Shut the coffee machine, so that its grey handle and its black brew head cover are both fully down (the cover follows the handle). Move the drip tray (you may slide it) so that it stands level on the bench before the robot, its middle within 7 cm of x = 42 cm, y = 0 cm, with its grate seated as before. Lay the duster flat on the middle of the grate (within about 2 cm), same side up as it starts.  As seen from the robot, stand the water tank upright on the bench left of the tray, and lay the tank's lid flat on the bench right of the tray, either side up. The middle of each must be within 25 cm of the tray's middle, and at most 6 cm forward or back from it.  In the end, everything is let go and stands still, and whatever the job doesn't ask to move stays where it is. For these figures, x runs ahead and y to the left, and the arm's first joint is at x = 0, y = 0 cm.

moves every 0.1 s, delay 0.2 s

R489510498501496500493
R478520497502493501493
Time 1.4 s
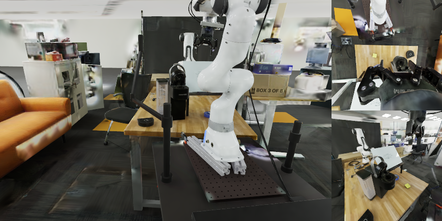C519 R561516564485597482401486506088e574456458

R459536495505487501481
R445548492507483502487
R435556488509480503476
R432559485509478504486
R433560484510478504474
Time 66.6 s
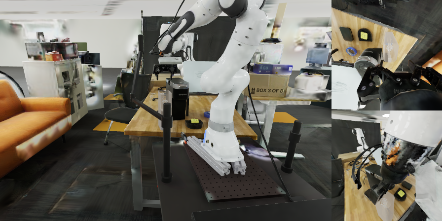C519 R499555559493595530403500477088e575458451

hold
hold
hold
hold
hold
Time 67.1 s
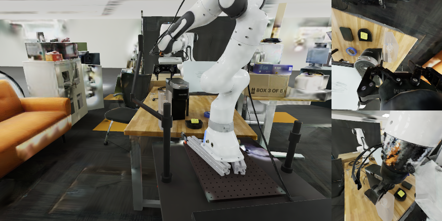C519 R499555559493595530403500477088e575458451

done
